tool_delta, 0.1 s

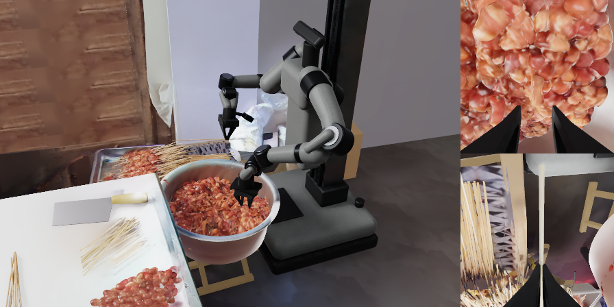R -14 1191 1864, -9 96 -25, 32 -21 -92, 2. L 58 1214 1441, 0 100 0, 92 0 -40, 29. Camera 1601, 0 56 83, 100 0 0

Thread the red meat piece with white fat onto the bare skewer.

R492508501498500499498 L502503502501500500501
